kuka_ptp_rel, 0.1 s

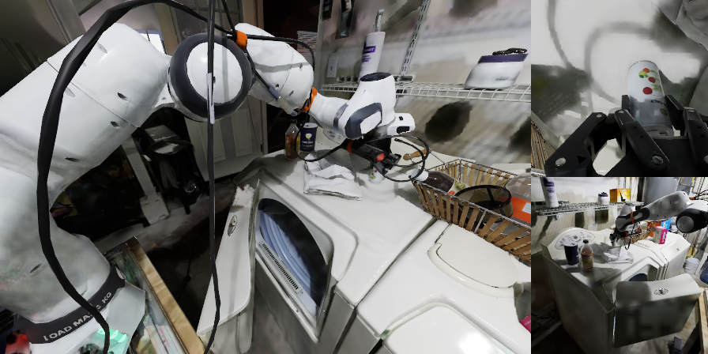R joints -10 56 -16 -63 16 143 -2, 823 -306 56, 40 -17 -90, 40 92 0, 41. Camera 117 -384 389, 62 58 -52, 67 -74 -4

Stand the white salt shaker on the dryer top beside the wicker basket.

GRIP(65.0)
